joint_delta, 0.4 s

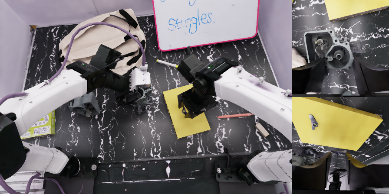R joints 37 91 61 -60 -2 97, 202 -111 82, 0 2 -100, -87 -50 -1, 37. L joints -29 93 58 -31 36 50, 263 75 87, 3 -68 -73, -100 -5 1, 62. Camera 9 -19 717, 36 8 -93, 2 -100 -8

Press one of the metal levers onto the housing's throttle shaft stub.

R483505525473474469463 L499435540538552526459
